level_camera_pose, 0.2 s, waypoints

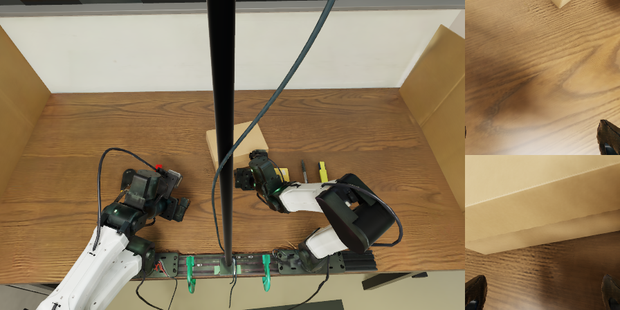R 56 843 488, -34 63 70, 94 29 20, 79. L -172 791 364, 32 77 56, 90 -6 -44, 90. Camera 907, 1 83 55, 100 -1 0
R514711372466563570594529520079 L457698341532577556590494456090

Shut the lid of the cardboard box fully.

R515718372475560576596507526080 L456696340531573561590497457090
